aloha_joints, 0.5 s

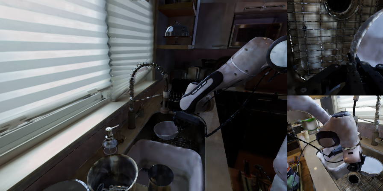R joints -38 4 4 -140 11 157 40, 448 -291 -4, 20 -5 -98, 98 10 20, 5. Camera 311 525 529, 42 -84 -34, -89 -45 1
[-0.662, 0.074, 0.078, -2.451, 0.194, 2.732, 0.707, 0.06]

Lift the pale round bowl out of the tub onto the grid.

[-0.720, 0.332, 0.090, -2.259, 0.248, 2.764, 0.620, 0.00]
